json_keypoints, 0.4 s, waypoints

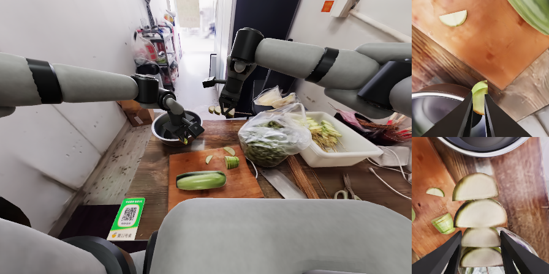R 509 -15 212, 5 17 -98, 96 -29 0, 44. L 417 156 130, -4 -8 -100, -76 65 -3, 13. Base. Camera 63 61 500, 70 1 -71, 1 -100 0
{"right": {"points": [502.9, -35.1, 329.9, 478.0, -5.3, 211.9, 539.5, -23.9, 211.7]}, "left": {"points": [421.1, 165.4, 249.9, 404.3, 166.5, 130.0, 429.3, 145.1, 130.8]}, "base": [0.0, 0.0, 0.000]}

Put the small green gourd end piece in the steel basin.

{"right": {"points": [499.2, -133.5, 356.5, 484.7, -99.0, 238.6, 535.6, -130.8, 238.3]}, "left": {"points": [521.2, 217.5, 251.5, 500.9, 205.1, 133.0, 526.6, 190.9, 133.7]}, "base": [0.0, 0.0, 0.001]}
